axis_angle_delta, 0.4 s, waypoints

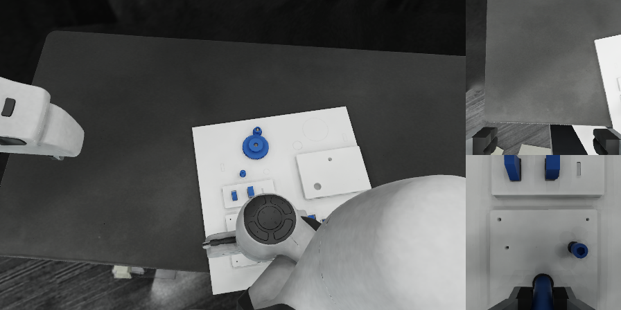R 242 -5 47, 0 0 -100, 18 -98 0, 15. L 329 344 325, 1 1 -100, -4 -100 -1, 78. Camera 150 41 807, 35 1 -94, 3 -100 0

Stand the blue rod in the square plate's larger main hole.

right position: 0.0 0.0 -0.4; gripper: 0.0
